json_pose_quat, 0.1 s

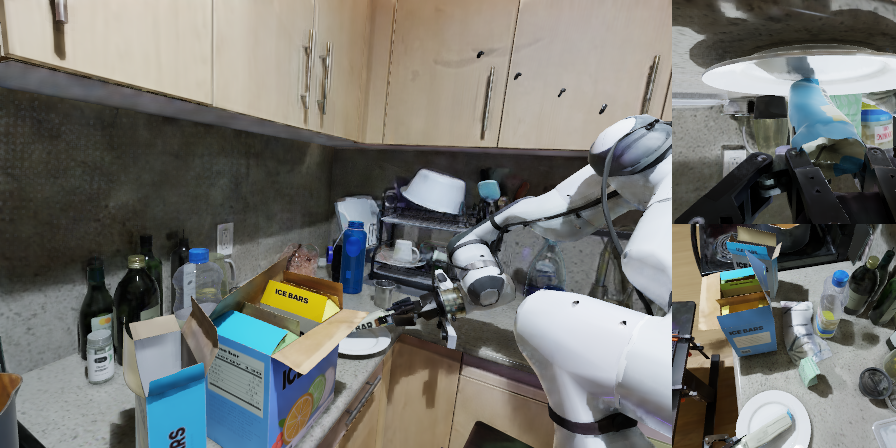R 460 -320 78, 82 43 -38, -46 89 1, 32. Camera 90 469 478, 57 -81 -17, -81 -58 7
{"arm": {"position": [0.460, -0.320, 0.078], "rotation": [0.542, -0.193, 0.807, 0.134], "gripper": 0.032}}

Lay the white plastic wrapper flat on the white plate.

{"arm": {"position": [0.458, -0.319, 0.062], "rotation": [0.533, -0.200, 0.811, 0.132], "gripper": 0.000}}
